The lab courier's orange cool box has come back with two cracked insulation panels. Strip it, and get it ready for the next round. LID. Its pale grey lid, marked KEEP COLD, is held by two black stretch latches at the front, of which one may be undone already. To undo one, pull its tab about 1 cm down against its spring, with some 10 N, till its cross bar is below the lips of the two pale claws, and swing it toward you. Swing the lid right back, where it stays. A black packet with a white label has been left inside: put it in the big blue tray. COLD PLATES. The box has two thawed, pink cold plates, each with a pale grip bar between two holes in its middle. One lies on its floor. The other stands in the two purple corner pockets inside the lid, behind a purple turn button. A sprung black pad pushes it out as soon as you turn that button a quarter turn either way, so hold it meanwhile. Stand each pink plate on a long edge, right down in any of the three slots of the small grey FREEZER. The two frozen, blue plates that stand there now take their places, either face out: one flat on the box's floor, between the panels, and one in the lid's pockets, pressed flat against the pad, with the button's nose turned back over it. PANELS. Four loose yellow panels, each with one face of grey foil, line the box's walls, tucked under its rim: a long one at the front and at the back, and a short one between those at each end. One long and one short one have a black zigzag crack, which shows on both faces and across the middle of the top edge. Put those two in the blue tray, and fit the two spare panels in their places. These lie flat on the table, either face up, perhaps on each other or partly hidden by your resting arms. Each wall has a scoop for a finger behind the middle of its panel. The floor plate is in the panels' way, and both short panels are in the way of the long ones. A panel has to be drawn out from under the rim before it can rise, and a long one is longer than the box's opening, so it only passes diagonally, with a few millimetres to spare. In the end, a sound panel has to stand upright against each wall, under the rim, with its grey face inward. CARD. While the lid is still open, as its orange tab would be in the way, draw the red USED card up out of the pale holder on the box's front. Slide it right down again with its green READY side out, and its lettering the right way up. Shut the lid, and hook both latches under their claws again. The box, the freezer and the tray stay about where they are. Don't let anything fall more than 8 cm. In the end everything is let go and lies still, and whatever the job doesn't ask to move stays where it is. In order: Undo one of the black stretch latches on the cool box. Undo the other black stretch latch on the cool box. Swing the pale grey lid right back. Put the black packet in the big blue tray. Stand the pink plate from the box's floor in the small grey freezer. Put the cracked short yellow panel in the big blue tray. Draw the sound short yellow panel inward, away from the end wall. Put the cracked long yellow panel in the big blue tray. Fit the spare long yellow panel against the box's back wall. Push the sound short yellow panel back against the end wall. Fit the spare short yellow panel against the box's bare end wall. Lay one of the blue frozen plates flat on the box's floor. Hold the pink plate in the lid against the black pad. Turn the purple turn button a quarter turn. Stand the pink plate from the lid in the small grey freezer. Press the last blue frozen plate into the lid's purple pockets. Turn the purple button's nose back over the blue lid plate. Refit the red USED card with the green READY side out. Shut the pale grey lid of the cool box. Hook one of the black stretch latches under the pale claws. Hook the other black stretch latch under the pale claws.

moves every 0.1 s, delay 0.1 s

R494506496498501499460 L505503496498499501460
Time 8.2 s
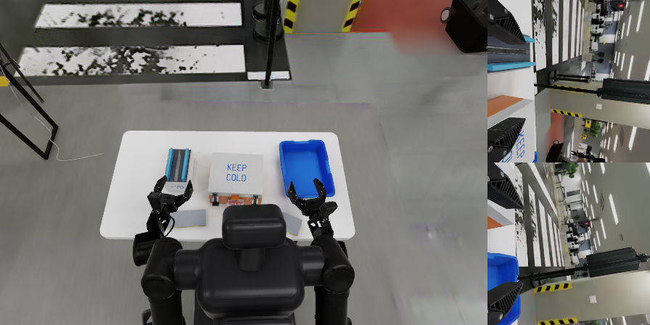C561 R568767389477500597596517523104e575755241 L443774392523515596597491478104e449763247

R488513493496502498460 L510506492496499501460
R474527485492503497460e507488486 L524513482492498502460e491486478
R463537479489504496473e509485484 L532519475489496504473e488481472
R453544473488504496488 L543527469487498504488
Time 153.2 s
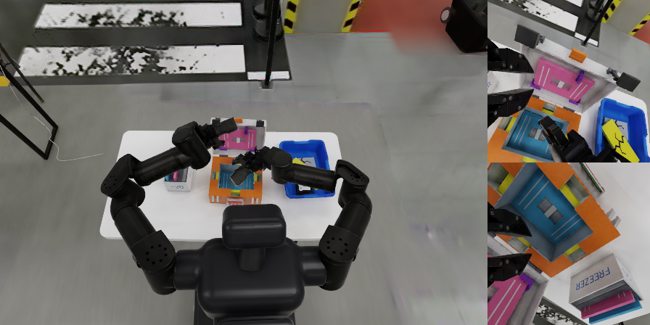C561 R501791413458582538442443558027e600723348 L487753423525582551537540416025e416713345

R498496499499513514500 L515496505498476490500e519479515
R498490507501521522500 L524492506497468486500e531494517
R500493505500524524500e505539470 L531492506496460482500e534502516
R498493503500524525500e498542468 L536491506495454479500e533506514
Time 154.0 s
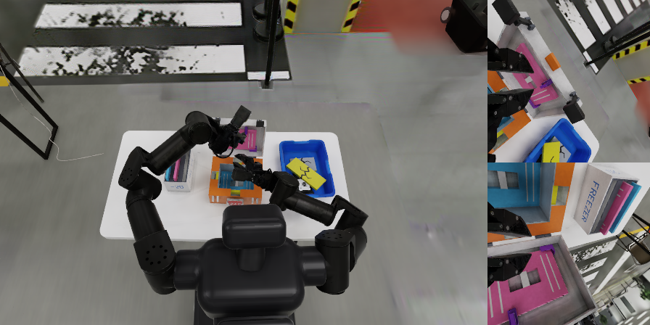C561 R500785418450548572529431566027e600750326 L506750430519574565587518454025e429714352

R501494505500525525500 L515523504488460487500e531515505
R502495506499524525500 L511525507494483494500
R502496507499524525500 L504521511498495499500
R503496507500525525500 L498512508
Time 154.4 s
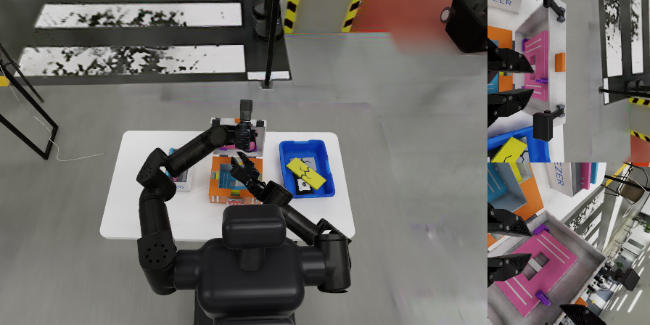C561 R500781421465531588573450546027e585765310 L511757433503580560600500495025e439718354

R502497506499525525500 L500505501e495489502
R503498506499525525500 Le492485502
R503497507500524525500e465501494 L496499501
R502505514499519520500e487496519
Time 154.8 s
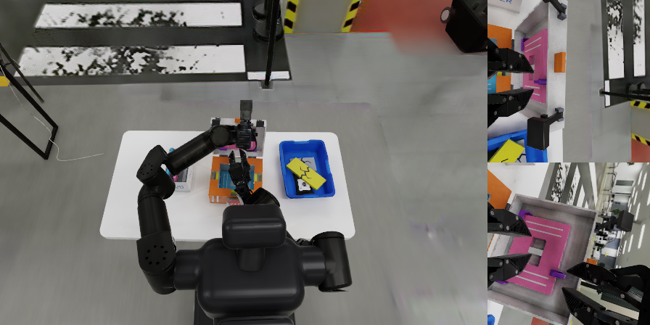C561 R501779424491521597598483513027e565770299 L511759435502580560600500497025e439715354

R500507523500514513500
R499507524501507506500 Le494489501
R498510522 Le494486502
R500506513e504495517 L497499501
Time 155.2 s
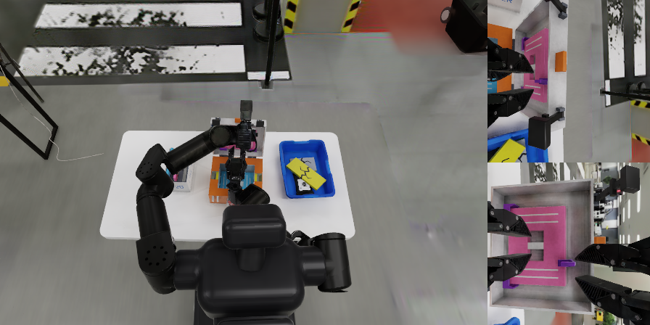C561 R502783433504521598600500496027e561768308 L511759435502580560600500497025e438713355

R499500505e505497509
R499497502
R499498501
R500498501
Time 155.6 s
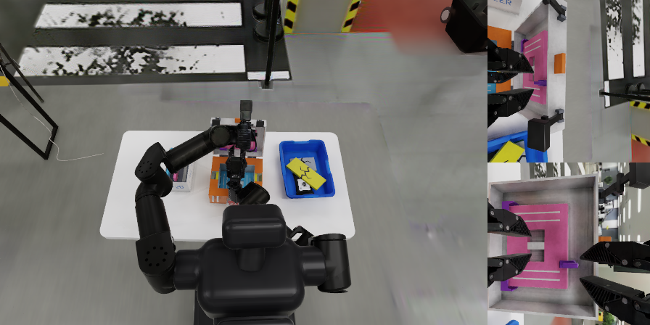C561 R502784434504521598600499496027e562767311 L511759435502580560600500497025e438712355

R500498502
R500498501
hold
hold
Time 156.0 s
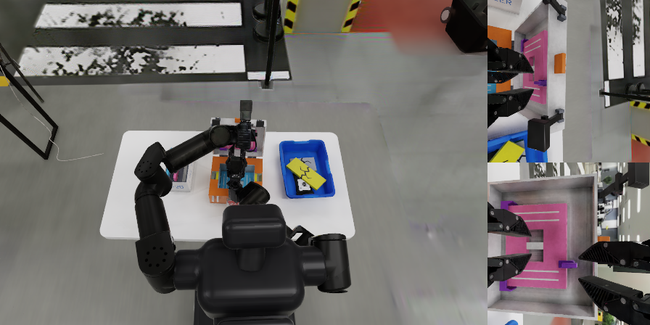C561 R502783434504521598600500496027e562767312 L511759434502580560600500497025e438712355

hold
R500501509 L501507505
R500502518 L502514509
R502501522 L502520511
R502502521e504490525 L502521511
R502502518e506489525 L501518510
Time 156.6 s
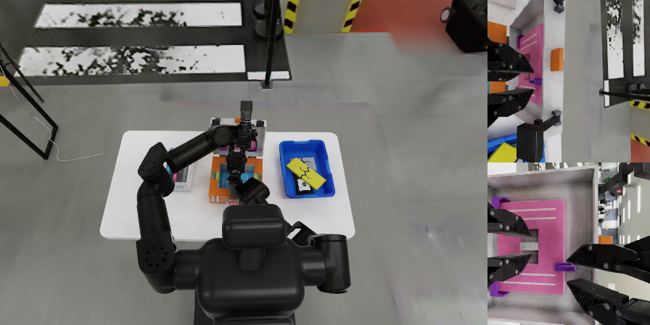C561 R502784440504522598600500496027e561765316 L512764439502580560600500497025e440713355

R501501516 L500515509
R499501508501500500473 L500509504500501500475
R499501503500500500473 L500504500500501500475e499497500
R500501500500500500483e503498503 L500501500500500500485
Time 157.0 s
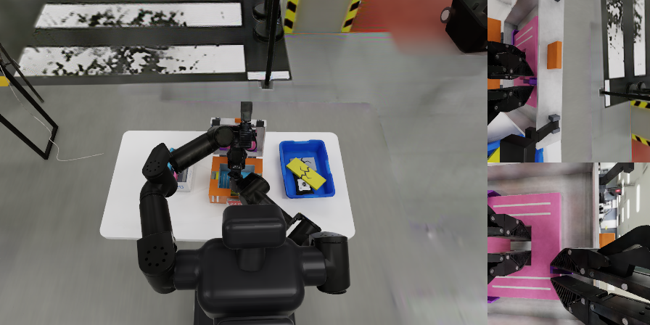C561 R503785445504521598600500496016e561762322 L512769441503580560600499496011e442713355

R500501500500500500487 L499501500500500501494
R500501500500500499487 L499501500500500501494
R500501500500500500487 L499501500500500500494
hold
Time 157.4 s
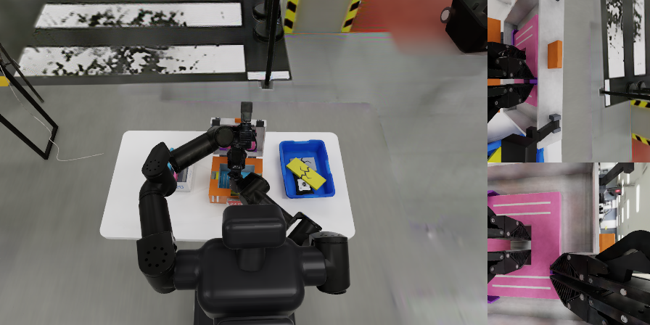C561 R502785445504520598600500496014e562762322 L512769441503580560600500496007e441713355

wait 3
L500500500500499496508
L500500500500498492500
L500500500500496482500
L500500500500495475500
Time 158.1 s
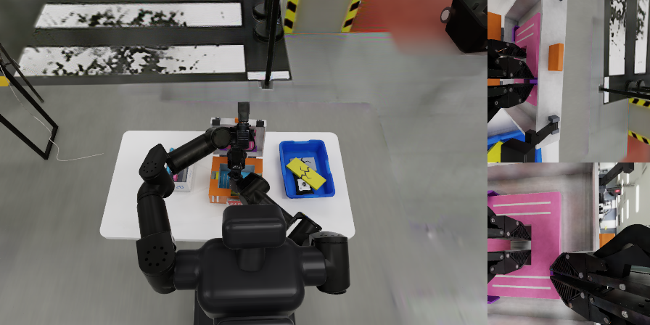C561 R502785445504520598600500496014e562762322 L512769441509579560599490498007e438715354

L500500500499495472500
L500500500498495471500
L500500500497495471500
L499500500497495471500
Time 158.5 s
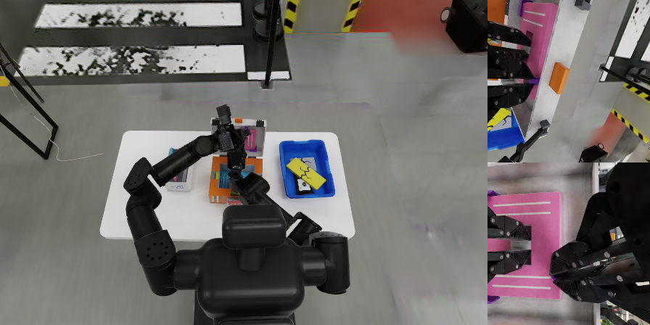C561 R502785445504520598600500496014e562762322 L513768441537571560587451505007e426725347

L499500499497496471500e486528477
L498500499496497472500e490527478
L498500500495498471500
L498500500496499471500
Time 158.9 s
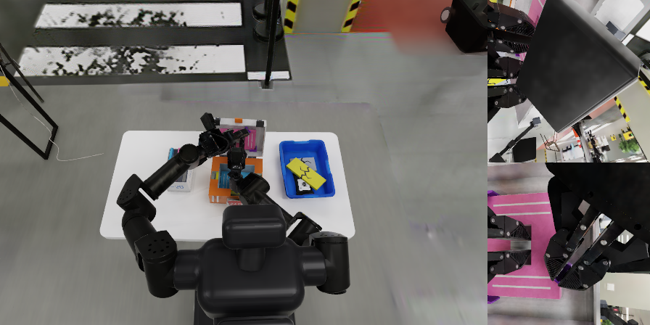C561 R502785445504520598600500496014e562762322 L514768441564549559553416512007e420736338

L497500500496500472500
L497501500496501472500
L497501501497501473500
L497502502497502475500
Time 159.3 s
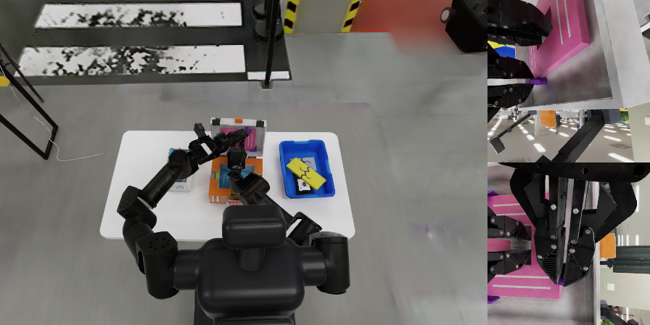C561 R502785445504520598600501496014e562762322 L514767441579524556519403515007e420741334

L497502502498501484500
L497503503498500491500e512506502
L497503502499500496500
L497503503
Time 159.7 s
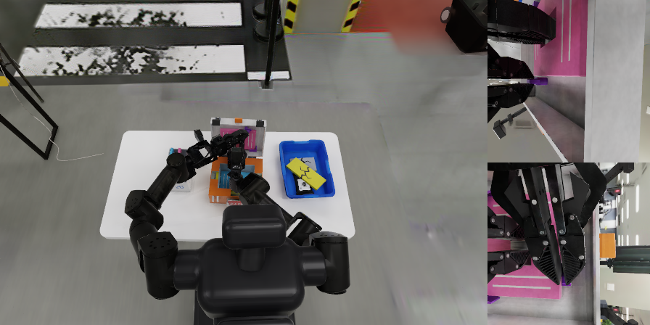C561 R502785445504520598600501496014e562762322 L514766441584507554497401517007e425743335

L498503502
L498503502
L498503502
L498503502
L498503502
L498503502
L498503502
L498503502
L498503502
L498503502
L498503502
L498503502500499500516
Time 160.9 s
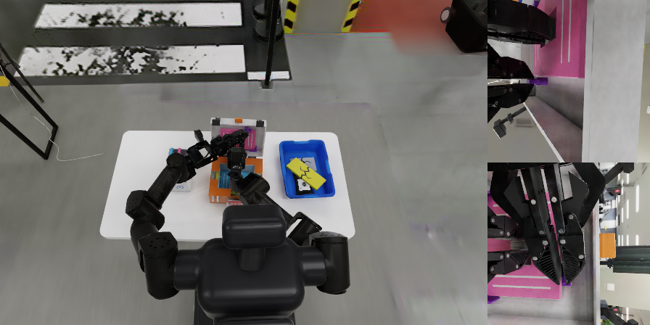C561 R502785445504520598600500496014e562762322 L514766441584506554497402517007e426744335

L498503502500499500516
L500501500499500500511
L502496499
L502495499
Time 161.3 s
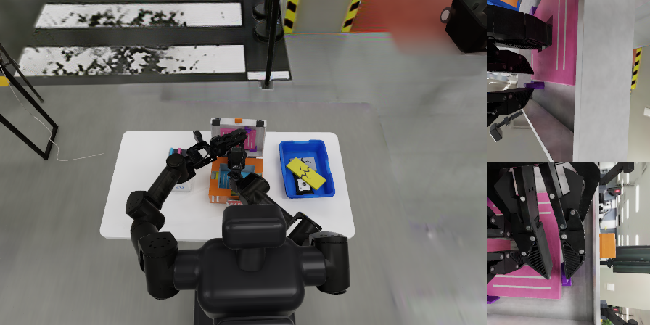C561 R502785445504520598600501496014e562762322 L513768441583508555498402518022e426744335

L501496500
L500497501
L493498495
L485498490
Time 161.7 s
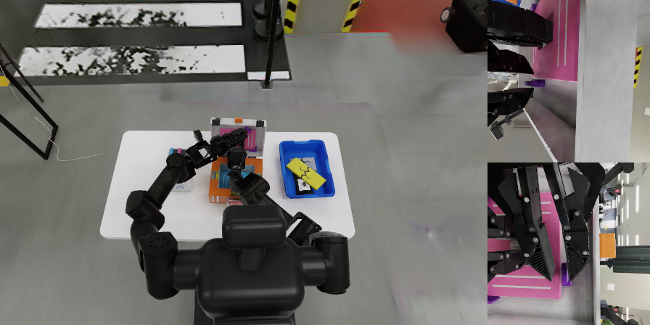C561 R502785445504520598600500496014e562762323 L512767441584507554497402518022e424743334

R500499498503500499490e507497507 L472499482501501503500
R500499496507500499490e508497507 L464497475502502506500
R499499494511500499490 L465496476504505515514
R499499493513500499490 L472495477506509523514
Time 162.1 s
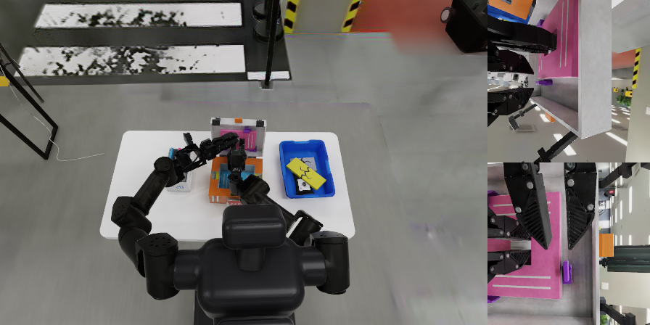C561 R503784444504513599600500496014e564761324 L501767433584513552506401516024e414741328

R498499492512499500490 L476489480508510526510
R498499493512499500490e492497505 L476491481508510527500
R498495496509500499490e496494509 L477492481508510527500e483477498
R497492500505500499490 L477492482509510527500e487479499
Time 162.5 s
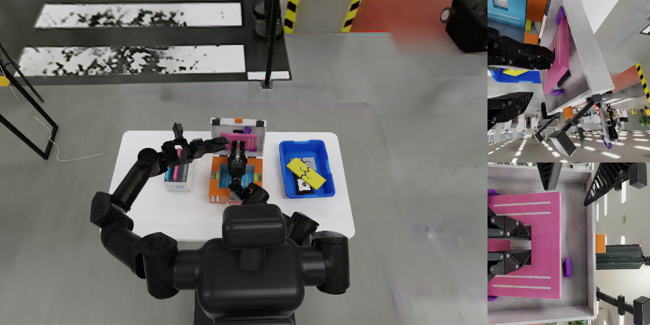C561 R503784441504495600600500496014e561761324 L488765423579545542549413501035e402729326

R497488501 L477489482509510527500
R498484501 L476489483508510527500
R497484499 L477490482508511527500
R497486496e510496508 L477492482508511527500
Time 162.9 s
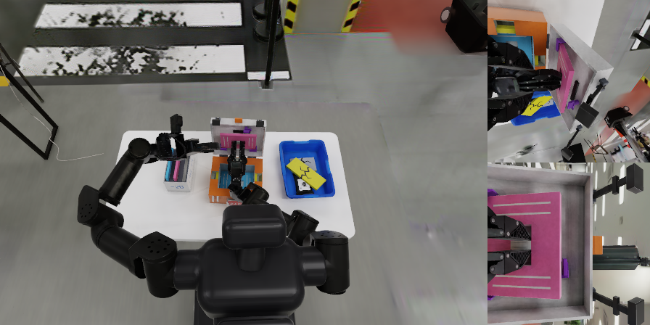C561 R503782441504495600600499496014e563761325 L479763416564566538575436485035e398721326

R497487487498499501490e522498505 L477491482508510527500
R496484479494499500490 L476492482508510527500
R493482472491497502490 L480492483507510524500
R487480470490493503490 L483493486506508521500
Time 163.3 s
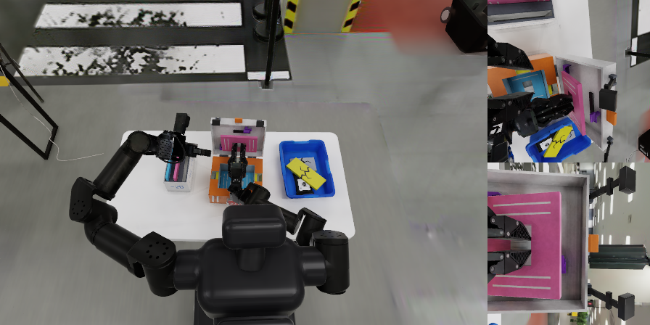C561 R504781435505504600600498495014e571760325 L469760409540583539590472467035e396713327

R478482475495483502490 L489495490504506514500
R470487481500475502490 L494497493503504508500
R470495483501472501490 L496499497501501504500
R467493483502470501490
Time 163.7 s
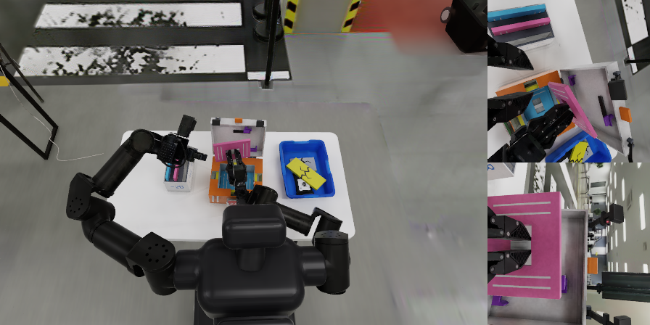C561 R492780424471513595596499529014e586758324 L465758405527587541591491460035e396710328

R468492484503469501490
R468493484503469501490
R470495485502470500490
R470495485502470500490
